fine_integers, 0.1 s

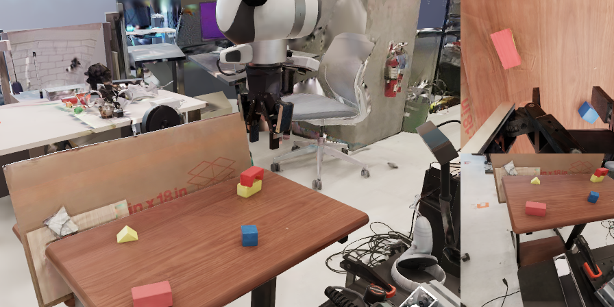R 596 -108 163, -3 -1 -100, -100 -1 3, 59. Camera -55 485 484, 74 -57 -37, -61 -79 0
59572,-10837,16334,22080,-21916,-207,5944

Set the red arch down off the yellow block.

63708,-12171,14150,23851,-20336,-73,6002
